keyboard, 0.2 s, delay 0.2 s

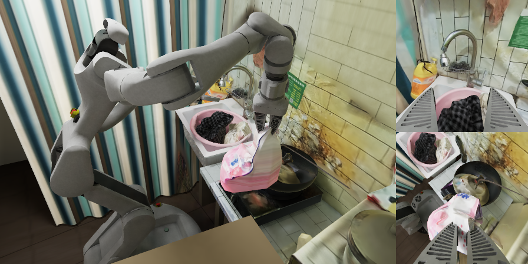R 228 542 788, 6 97 23, 95 1 -31, 20. L 66 716 1401, 71 38 59, 64 0 -77, 119. Base. Camera 1021, 0 56 83, 100 0 0

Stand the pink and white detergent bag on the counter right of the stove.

R> d33 r5 s29 i1 q2 l2 x20
